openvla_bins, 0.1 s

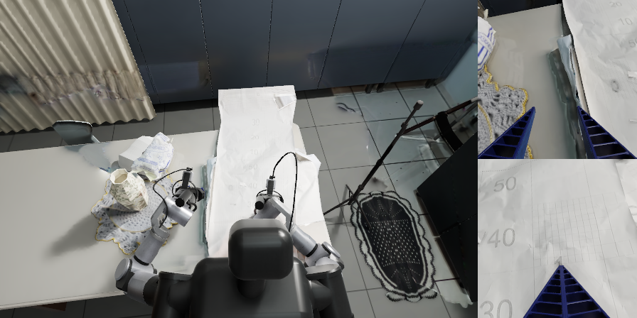R 153 181 1428, 11 -16 98, 99 9 -9, 1. L -201 132 1358, 13 -25 96, 99 11 -10, 60. Camera 1323, -3 -54 -84

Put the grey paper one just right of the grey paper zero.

123 125 124 128 128 128 0 128 128 128 128 128 128 148
